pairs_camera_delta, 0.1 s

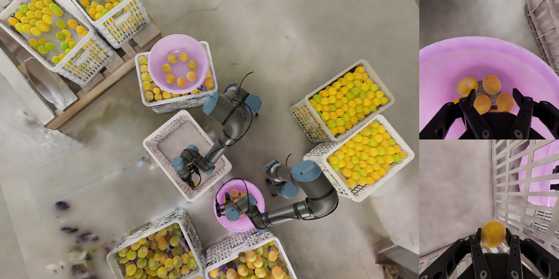R -126 321 1374, 24 59 77, 50 61 -62, 58. L 131 444 1363, -1 7 100, -20 -98 7, 88. Camera 1473, 1 -8 -100

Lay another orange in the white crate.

R: position x=+0 y=+0 z=+0 rotation rx=-0.1 ry=+0.0 rz=+0.0 grip=-39 | L: position x=+1 y=+1 z=+10 rotation rx=-0.3 ry=+0.1 rz=+0.6 grip=-17
